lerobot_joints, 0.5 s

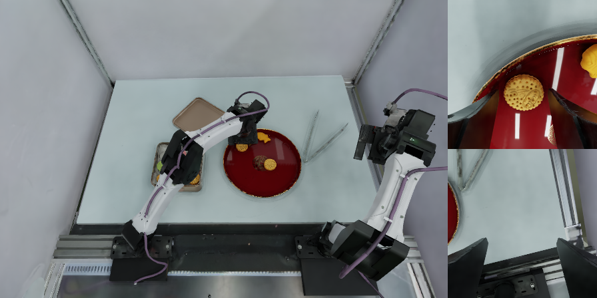R joints -33 65 69 -61 -10 -15, 225 -425 229, 55 -15 -82, -26 -97 0, 85. L joints -44 144 125 -55 -17 -44, 405 -39 27, 40 3 -92, 6 -100 -1, 60. Camera -175 0 967, 51 3 -86, 1 -100 -3
{"right_j1.pos": -32.8, "right_j2.pos": 64.7, "right_j3.pos": 69.3, "right_j4.pos": -61.1, "right_j5.pos": -9.9, "right_j6.pos": -14.6, "right_grip.pos": 100, "left_j1.pos": -43.9, "left_j2.pos": 144.5, "left_j3.pos": 125.4, "left_j4.pos": -54.7, "left_j5.pos": -17.1, "left_j6.pos": -43.9, "left_grip.pos": 70}

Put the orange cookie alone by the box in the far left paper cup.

{"right_j1.pos": -32.8, "right_j2.pos": 64.7, "right_j3.pos": 69.3, "right_j4.pos": -61.1, "right_j5.pos": -9.9, "right_j6.pos": -14.6, "right_grip.pos": 100, "left_j1.pos": -43.9, "left_j2.pos": 144.5, "left_j3.pos": 124.6, "left_j4.pos": -53.8, "left_j5.pos": -16.9, "left_j6.pos": -43.8, "left_grip.pos": 70}
